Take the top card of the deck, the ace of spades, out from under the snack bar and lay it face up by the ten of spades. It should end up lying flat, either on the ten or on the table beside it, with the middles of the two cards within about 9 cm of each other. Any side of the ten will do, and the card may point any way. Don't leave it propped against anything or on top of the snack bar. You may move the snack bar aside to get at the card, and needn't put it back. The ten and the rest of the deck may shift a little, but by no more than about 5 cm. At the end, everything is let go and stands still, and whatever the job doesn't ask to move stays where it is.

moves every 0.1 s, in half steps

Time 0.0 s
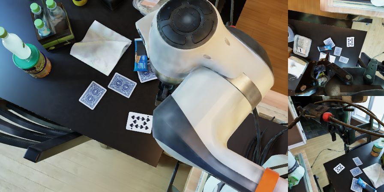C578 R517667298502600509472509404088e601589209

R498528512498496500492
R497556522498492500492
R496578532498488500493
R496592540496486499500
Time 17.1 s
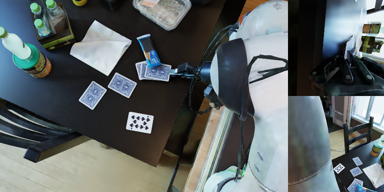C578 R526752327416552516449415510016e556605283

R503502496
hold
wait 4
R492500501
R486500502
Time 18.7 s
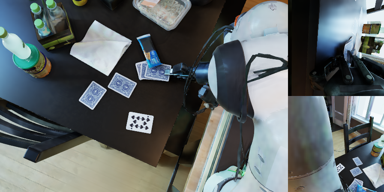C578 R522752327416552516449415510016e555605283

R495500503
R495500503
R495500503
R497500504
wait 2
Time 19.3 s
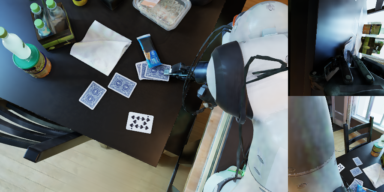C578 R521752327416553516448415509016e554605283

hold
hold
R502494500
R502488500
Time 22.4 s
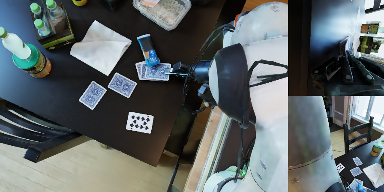C578 R521749327416552516449414510005e555603281

R496476499505500525495
R500468500506502531495
R506472487505504523500
R508478475504504515500
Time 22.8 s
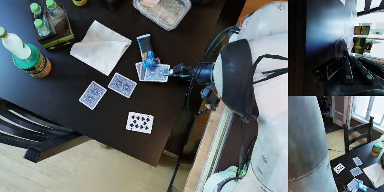C578 R520746325411543515458410509002e557604282

R505476452505504507500
R499470433504504503500
R499468447
R497450461491510493499
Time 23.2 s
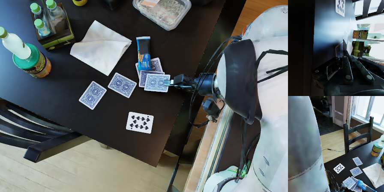C578 R520746315410542514459409509002e558602280

R495432481480516485499
R489418492471520478499
R483410494463524473499
R479408491461524474499
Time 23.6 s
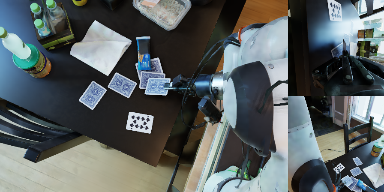C578 R519741312417555512449418525002e557593269

R480412487459526474499
R482420483459528476499
R482430481459528474499
R483438479459528474499
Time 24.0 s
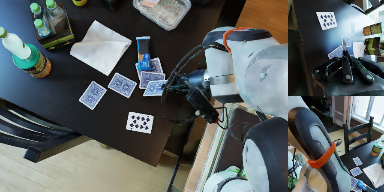C578 R517734309428569506440434545002e559584252

R483446479459528474499
R480452481459528474499
R482456481459528474499
R482462481459528474499
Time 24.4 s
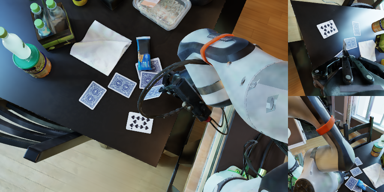C578 R515730305440580496436455563002e561581243

R482466481459530474499
R482472481459530474499
R480474483459530474499
R478478485459528474499
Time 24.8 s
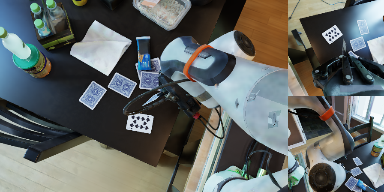C578 R514728301452586484438479576002e562581239

R474480484459528474499
R472484484457528474499
R472488484455528474499
R472494484453528473499
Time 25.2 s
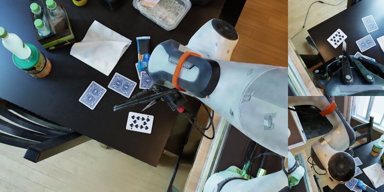C578 R512727297462588472445502583002e560581240

R472500486451528473499
R471506488452526471499
R471510488452526471499
R471512488452526471499
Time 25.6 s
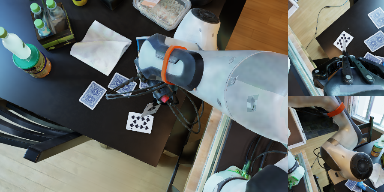C578 R510728294471585457456527585002e556583246

R469514488452526469499
R469514488452524469499
R469516488452524469499
R469516488450524469499
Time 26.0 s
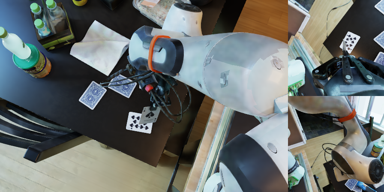C578 R508730290478578442470551581002e550587255

R469516488450524469499
R469518490450524469499
R469518490452522469499
R469516492454522469499
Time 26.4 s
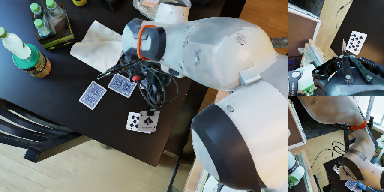C578 R506734286482567428486571569002e544594265

R469514494459520474499
R468510496463518477499
R471502502474514486499
R469498502476514487499
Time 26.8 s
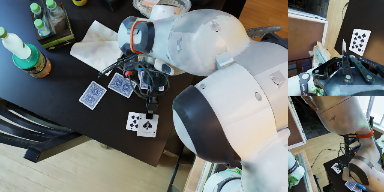C578 R506737284485558420498581559002e539600272

R467494502475516489499
R466494499474518486499
R466494499473518488499
R467494504479516491499
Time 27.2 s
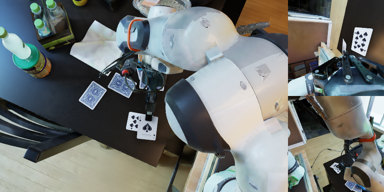C578 R505738283487551415506586551002e537604276

R467492506484514496499
R468488510490512501499
R468482510492512503499
R468480510494512503499
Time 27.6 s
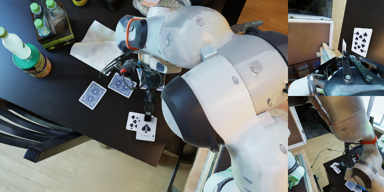C578 R504739283486549414508587548002e536606277

R475484509494510503499
R485490506496506501499
R494496503
hold
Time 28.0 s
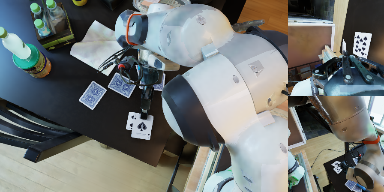C578 R501737284483547413509588546002e536607278

hold
R498502498
hold
hold
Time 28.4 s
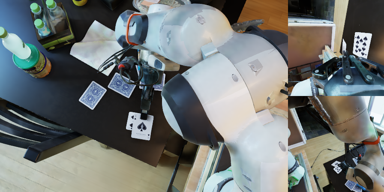C578 R501737284483546413509589545002e536607278

hold
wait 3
R502514502
R501526506
R501540510
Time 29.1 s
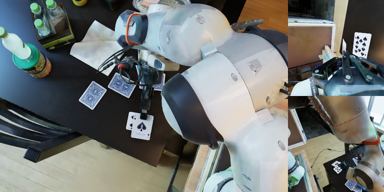C578 R501738284483546413509589545002e536608279

R498550512
R500554516
R500552518504500501499
R500542518
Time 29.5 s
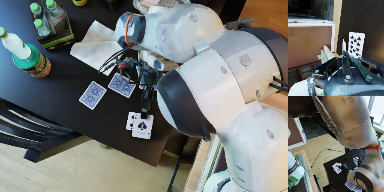C578 R501743285483546413511589545002e535612282

R498536516510498503499
R498532514514498502499
R498530512516498502499
R499522508514498502499
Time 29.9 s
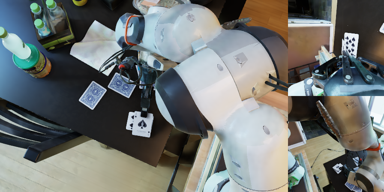C578 R501746287483548414512588547001e534613283

R501526508516498502499
R501530506520498501499
R503532505522498499499
R503532505522498501499
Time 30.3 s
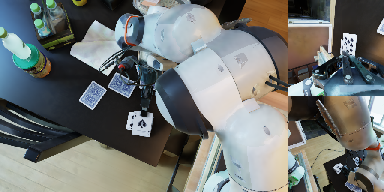C578 R501747288483550415512587549002e534613282

R503530505520498501499
R503532505520498501499
R503532505518498500499
R503532505518498500499
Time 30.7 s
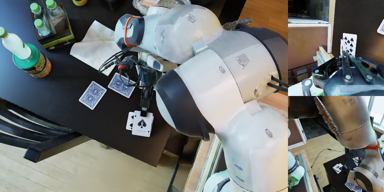C578 R501747288483551416512586550002e534612282

R503532505516498500499
R503532505516498500499
R503532505516498500499
R503532505516498500499
R503532505516498500499
R503532505516498500499
R503532505516498500499
R503532505516498500499
R503530505516498500514
R502528502516498500512
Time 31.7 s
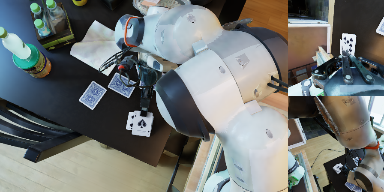C578 R501748288483553417512585552008e534612282

R505526511518498500510
R507512511516496500500
R509502521516496500500
R512494528518498500500
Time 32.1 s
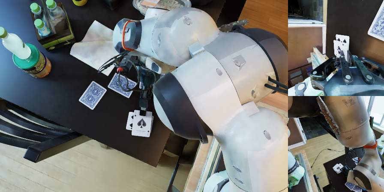C578 R501752290484558420513581557013e533612281

R516476530516496500500
R518460533514496500500
R518426529510496499522
R519400525508496499522
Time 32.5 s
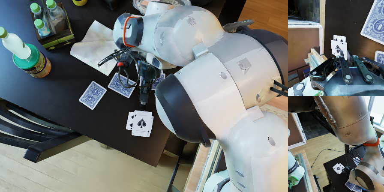C578 R501748296483563424513578561021e534609279

R520366515504494499540
R521344507503494496540
R523376497503494496540
R521416491503496496540
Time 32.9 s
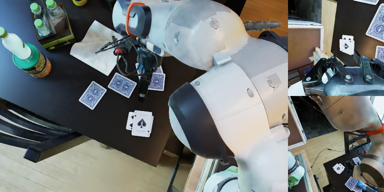C578 R500731299482564425512577562058e539601273

R523458483501496494534
R525484481499494494525
R525494483499494494515
R524494487499494494506
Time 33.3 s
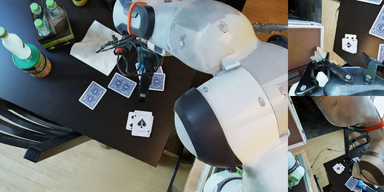C578 R501728298483564425512577563088e540598270

R517492492501496494500
R511490495
R504488499
R502490498
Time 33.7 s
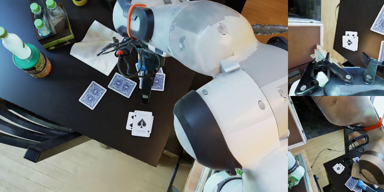C578 R503728297486564425513577563088e540598269

R500494500
hold
hold
hold
